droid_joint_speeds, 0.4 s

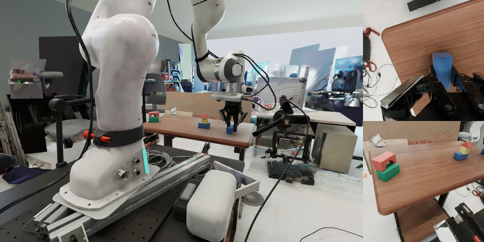R joints -17 24 -2 -128 -1 152 -4, 515 -183 28, 0 -2 -100, 23 97 -2, 29. Camera -331 -350 280, 86 45 -25, 46 -89 0

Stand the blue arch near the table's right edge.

[0.01, 0.00, -0.01, 0.00, 0.02, 0.00, -0.01, 1.00]
